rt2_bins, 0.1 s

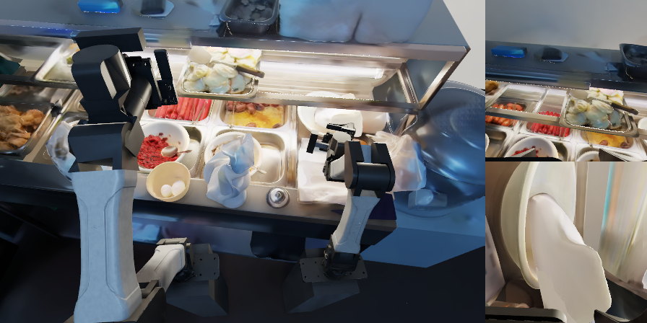R 474 -377 46, 91 -34 -23, 22 -7 97, 70. L 285 224 472, 98 0 -21, 0 -100 2, 74. Camera -164 47 842, 55 -1 -83, -4 -100 -2

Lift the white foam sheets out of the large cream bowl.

0 128 128 128 128 127 127 13 128 128 128 128 128 128 0
